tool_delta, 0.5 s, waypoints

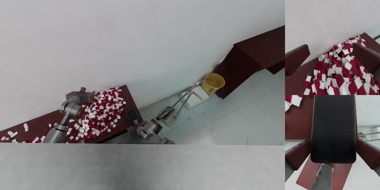R -52 932 278, -21 87 45, 91 0 42, 80. L -417 794 494, -1 67 74, 100 5 -4, 84. Base. Camera 974, 0 86 51, 100 1 0

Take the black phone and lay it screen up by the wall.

R499499497500499500459 L500500500500500500500 B500500500
